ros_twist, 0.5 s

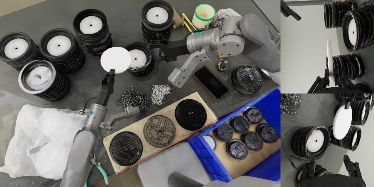R 556 -25 236, 50 55 -67, 45 49 74, 63. L 570 139 192, 78 -62 -10, -9 5 -100, 10. Camera 267 159 790, 30 -12 -95, -41 -91 -1

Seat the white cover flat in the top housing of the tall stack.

right_twist: {linear: {x: 0.000, y: 0.000, z: 0.000}, angular: {x: 0.00, y: 0.00, z: 0.00}}
right_gripper: {position: 0.062}
left_twist: {linear: {x: 0.019, y: 0.183, z: 0.143}, angular: {x: 0.09, y: 0.14, z: 0.46}}
left_gripper: {position: 0.000}
